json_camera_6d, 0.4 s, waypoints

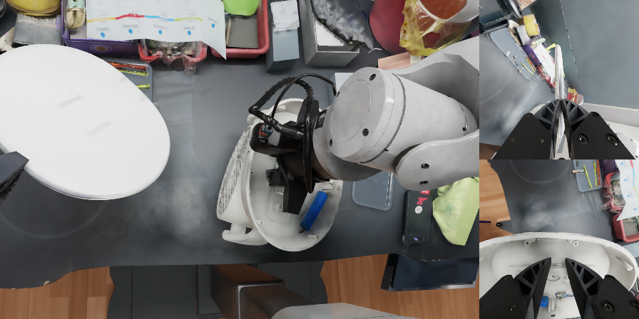R 56 7 545, -33 12 93, 20 -96 20, 24. L -222 3 367, 37 -66 66, 47 -48 -74, 8. Camera 712, 18 -19 -97
{"right": {"position": [0.056, 0.007, 0.545], "rotation": [-0.920, -0.258, -0.295, 0.204, -0.958, 0.201], "gripper": 0.024}, "left": {"position": [-0.222, 0.003, 0.367], "rotation": [-0.801, -0.584, -0.134, 0.471, -0.476, -0.743], "gripper": 0.008}}

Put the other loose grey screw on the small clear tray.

{"right": {"position": [0.056, 0.007, 0.545], "rotation": [-0.920, -0.257, -0.294, 0.204, -0.958, 0.199], "gripper": 0.015}, "left": {"position": [-0.222, 0.004, 0.367], "rotation": [-0.802, -0.583, -0.132, 0.470, -0.477, -0.743], "gripper": 0.000}}
